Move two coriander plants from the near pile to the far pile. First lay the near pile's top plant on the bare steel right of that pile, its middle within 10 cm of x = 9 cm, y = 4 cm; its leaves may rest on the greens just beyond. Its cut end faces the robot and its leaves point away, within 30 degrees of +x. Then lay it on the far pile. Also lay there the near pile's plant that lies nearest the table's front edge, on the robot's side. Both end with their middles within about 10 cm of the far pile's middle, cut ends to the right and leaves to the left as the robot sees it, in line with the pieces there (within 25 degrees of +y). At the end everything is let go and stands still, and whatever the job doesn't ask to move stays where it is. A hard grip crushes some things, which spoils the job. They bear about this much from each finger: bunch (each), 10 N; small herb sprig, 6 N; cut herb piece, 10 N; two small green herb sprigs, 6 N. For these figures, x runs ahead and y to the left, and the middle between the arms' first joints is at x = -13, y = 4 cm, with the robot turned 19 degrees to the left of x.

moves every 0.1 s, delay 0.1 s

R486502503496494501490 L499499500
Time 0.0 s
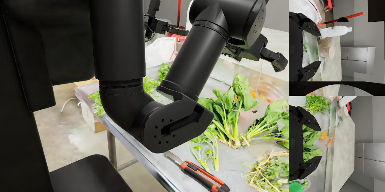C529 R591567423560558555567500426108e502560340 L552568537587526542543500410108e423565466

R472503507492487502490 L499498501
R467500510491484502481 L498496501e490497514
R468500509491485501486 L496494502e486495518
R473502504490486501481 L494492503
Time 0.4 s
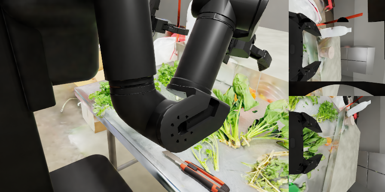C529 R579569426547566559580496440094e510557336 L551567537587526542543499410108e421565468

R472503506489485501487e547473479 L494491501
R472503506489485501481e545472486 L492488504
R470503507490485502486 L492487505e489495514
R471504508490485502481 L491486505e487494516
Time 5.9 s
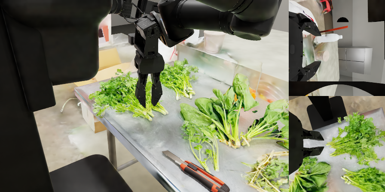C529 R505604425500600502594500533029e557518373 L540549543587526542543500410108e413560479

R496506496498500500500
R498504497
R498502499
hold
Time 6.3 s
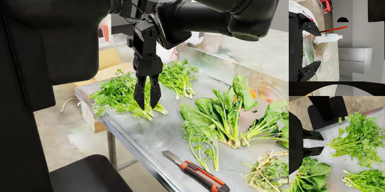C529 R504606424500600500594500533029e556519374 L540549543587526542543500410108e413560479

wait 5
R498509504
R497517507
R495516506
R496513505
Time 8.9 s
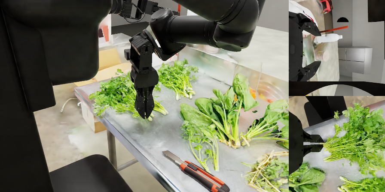C529 R501618428501600500594500534007e551525379 L540549543587526542543500410108e413560479

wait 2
R500494500500500500506
R500488500
R502476501502500501500
R503467503504501501500
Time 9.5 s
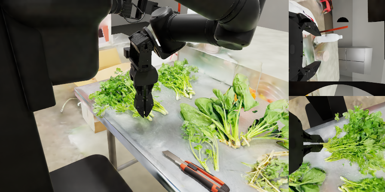C529 R500615427500600499594501534006e552524378 L540549543587526542543500410108e413560479

R503461504506501501500
R502459503506500502500
R503475503504500501500
R504491504
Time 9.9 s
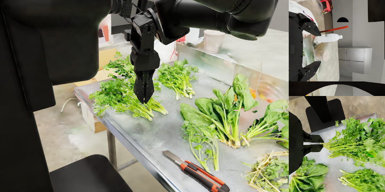C529 R501601428497600505594501533006e556518375 L540549543587526542543500410108e413560479

R502499501
R502499501
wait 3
R499499496500508499500
R497498492501515499500
R494500486500517501500
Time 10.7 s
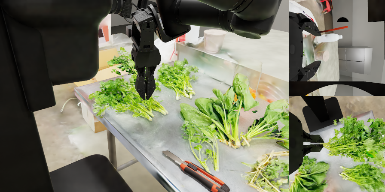C529 R502599428499600508597499525006e557518372 L540549543587526542543500410108e413560479

R493500485500518501500
R493499486500518501500
R492499486499517502500e502500485
R493500486499518501500e503498487
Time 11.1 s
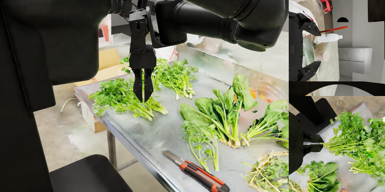C529 R500598424501600509600499499006e557521364 L540549543587526542543500410108e413560479

R496499487500518500500
R495500487500517500500
R494502486500517501500
R492503487500518501500e499503489
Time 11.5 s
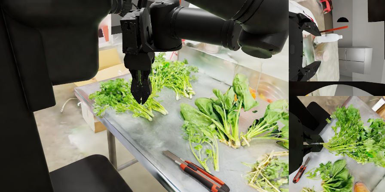C529 R499598419504600509596499472006e557522358 L540549543587526542543500410108e413560479

R493503487499518501500e500501492
R495504486499516501500
R495505487499517502500
R492506485498518503500e496507492
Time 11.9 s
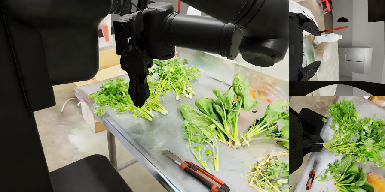C529 R498599415505600508585500448006e555525354 L540549543587526542543500410108e413560479

R492506487498518503500e497505496
R494507487498517502500
R494508487498517502500
R493509486497517503500
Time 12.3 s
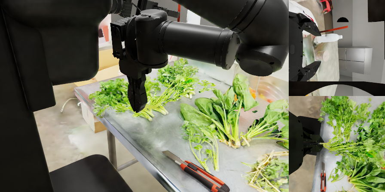C529 R496601411504600505568501427006e553528350 L540549542587526542543500410108e413560479

R493509487497518503500e497505501
R494509489498518502500e499502507
R494509492499517501500
R495515493499510501500
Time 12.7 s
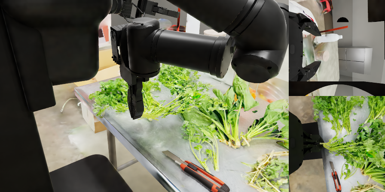C529 R495604406502600501546500411006e551531349 L540549542587526542543500410108e413560479

R495520492499504501500
R497522494
R498520496e501499507
R499517498e503497511
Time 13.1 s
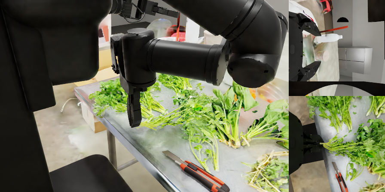C529 R493612404501600501539500408006e550533349 L540549542587526542543500410108e413560479

R500509500
R499507500
R499508501
R499509500e503496511
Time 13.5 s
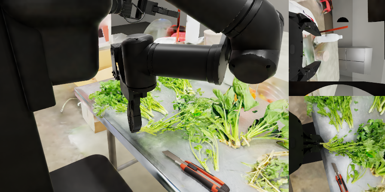C529 R494616404501600500539500408006e551532352 L540549542587526542543500410108e413560479

R498509499e504495513
R500508501
R500508500
R499506500
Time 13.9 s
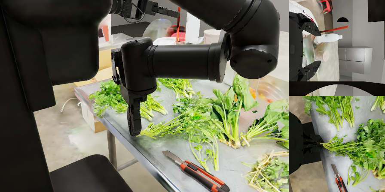C529 R494619404501600500539500408006e551531355 L540549542587526542543500410108e413560479

R498503499
R497502499e502497506
R497501499e502497506
hold
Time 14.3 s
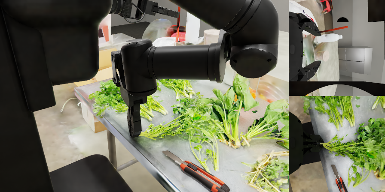C529 R493620404501600500539500408006e551531356 L540549542587526542543500410108e413560479

hold
R499500501500500500523
R499501500500500500523
R498495500500500500518
